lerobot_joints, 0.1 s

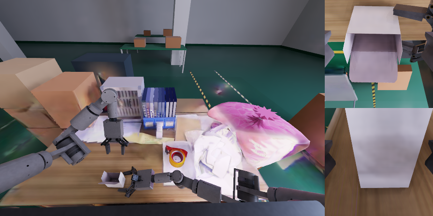R joints 121 -102 -137 -47 101 25 -92, 336 225 41, 5 93 -37, 100 -6 0, 74. L joints 35 88 -62 -81 -64 133 -71, 436 251 194, -42 3 -91, -5 -100 -1, 73. Torso joints 29. Base. Camera 103 -2 812, 77 -3 -64, -2 -100 2
{"right_j1.pos": 120.5, "right_j2.pos": -102.4, "right_j3.pos": -137.3, "right_j4.pos": -46.8, "right_j5.pos": 101.5, "right_j6.pos": 24.6, "right_j7.pos": -91.8, "right_grip.pos": 100, "left_j1.pos": 35.5, "left_j2.pos": 88.0, "left_j3.pos": -62.1, "left_j4.pos": -81.3, "left_j5.pos": -63.8, "left_j6.pos": 133.2, "left_j7.pos": -70.8, "left_grip.pos": 98, "t1.pos": 29.0, "forward.pos": 0.0, "left.pos": 0.0, "turn_left.pos": 0.0}

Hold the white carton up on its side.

{"right_j1.pos": 120.9, "right_j2.pos": -103.0, "right_j3.pos": -137.6, "right_j4.pos": -45.9, "right_j5.pos": 102.4, "right_j6.pos": 24.4, "right_j7.pos": -92.5, "right_grip.pos": 100, "left_j1.pos": 35.5, "left_j2.pos": 88.0, "left_j3.pos": -62.1, "left_j4.pos": -81.3, "left_j5.pos": -63.8, "left_j6.pos": 133.2, "left_j7.pos": -70.8, "left_grip.pos": 100, "t1.pos": 29.0, "forward.pos": 0.0, "left.pos": -0.1, "turn_left.pos": 0.0}
